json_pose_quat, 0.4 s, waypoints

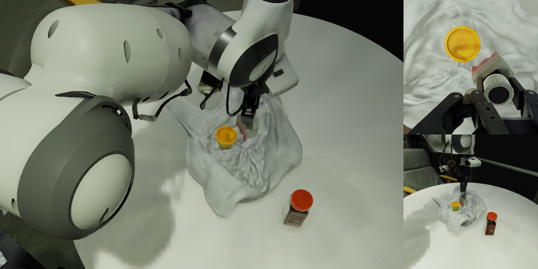R 725 61 103, 0 0 -100, 91 43 0, 32. Camera 249 -186 873, 40 33 -85, 63 -78 0
{"arm": {"position": [0.725, 0.061, 0.103], "rotation": [0.001, -0.536, -0.844, 0.002], "gripper": 0.032}}

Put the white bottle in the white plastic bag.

{"arm": {"position": [0.723, 0.061, 0.104], "gripper": 0.068}}
